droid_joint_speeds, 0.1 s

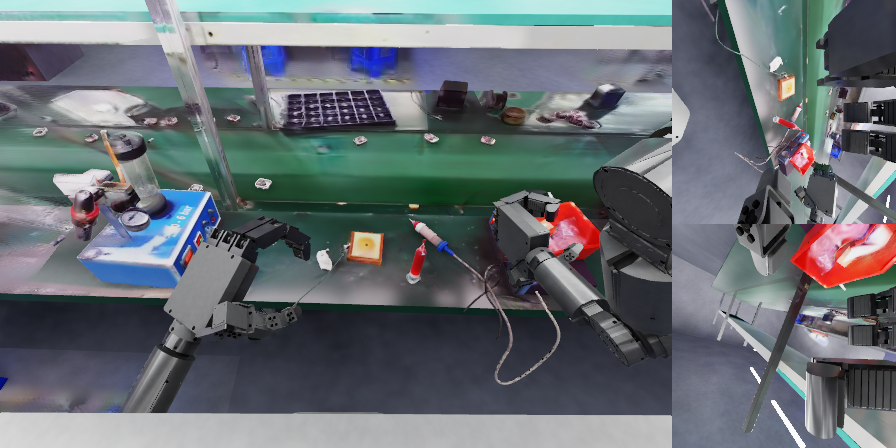R joints 8 116 61 111 5 -78 -69, 469 -423 284, 25 -97 -6, -95 -23 -21, 80, tips -60 -48 147, -82 -139 145, -60 -160 143, -6 -90 64. L joints -67 -77 -46 136 107 -16 66, 318 75 329, 11 -70 -71, 98 -3 19, 71, tips -58 72 137, -71 150 129, -49 176 130, -11 105 32. Torso joints 88. Base. Camera 59 2 755, 66 1 -75, 0 -100 0

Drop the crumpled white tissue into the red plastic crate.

[0.00, 0.00, 0.00, 0.00, 0.00, 0.00, 0.00, 0.34, 0.000, 0.000, 0.000, 0.000, 0.000, 0.000, 0.000, 0.000, 0.000, 0.000, 0.000, 0.000, 0.00, 0.00, 0.00, 0.00, 0.00, 0.00, 0.00, 0.44, 0.000, 0.000, 0.000, 0.000, 0.000, 0.000, 0.000, 0.000, 0.000, 0.000, 0.000, 0.000, 0.000, 0.051, 0.008, 0.02]
